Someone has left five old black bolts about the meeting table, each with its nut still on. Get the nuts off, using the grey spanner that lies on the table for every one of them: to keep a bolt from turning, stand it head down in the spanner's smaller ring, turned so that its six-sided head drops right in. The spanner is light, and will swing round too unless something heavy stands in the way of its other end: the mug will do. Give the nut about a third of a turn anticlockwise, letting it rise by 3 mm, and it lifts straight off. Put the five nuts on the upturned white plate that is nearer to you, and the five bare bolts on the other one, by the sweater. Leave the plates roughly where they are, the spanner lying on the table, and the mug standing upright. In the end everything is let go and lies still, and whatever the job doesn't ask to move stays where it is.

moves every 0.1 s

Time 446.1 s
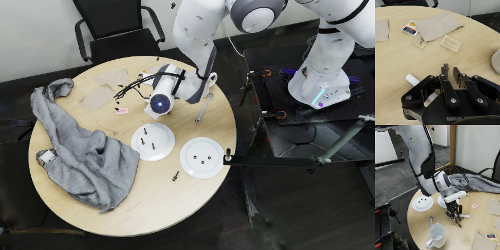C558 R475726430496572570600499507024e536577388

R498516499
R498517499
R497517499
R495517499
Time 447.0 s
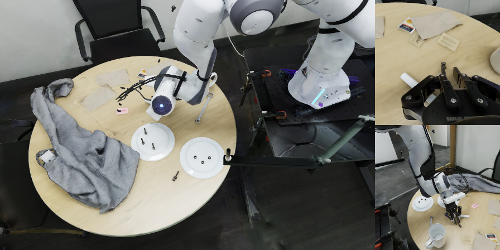C558 R477728430497572570600498507024e536579388

R490512499
R492512499
R495509500
R497506501
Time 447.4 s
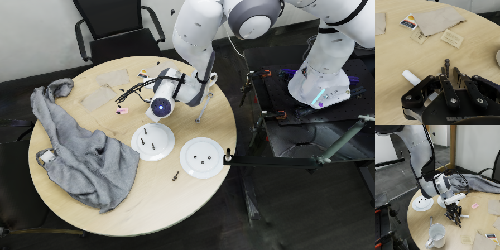C558 R475731430496572569600499508024e535581388

R498502502
R499499502
R500498501
R501498501
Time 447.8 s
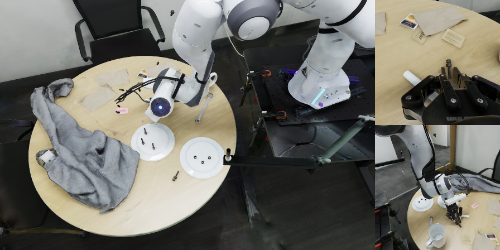C558 R475731430495572569600499507024e535582388

R501498500
R501498500
R501498500
R501498500
R501498500
R501498500
R501498500
R502498500
R502498500
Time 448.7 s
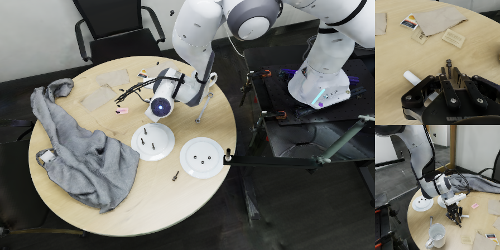C558 R475731430495572569600500507024e535582388

R502498500
R502498500
R502498500
R501498500
R501498500
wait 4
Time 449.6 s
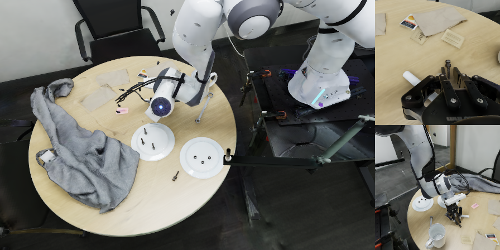C558 R475731430495572569600500507024e535582388

hold
hold
hold
R500501500500500500476
R500501500500500500476
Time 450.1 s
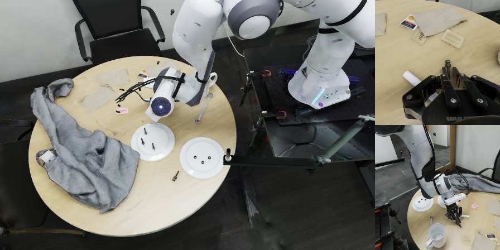C558 R475731430495572569600500507015e535582388

R500501500501500500480
R500501500501500500490
hold
hold
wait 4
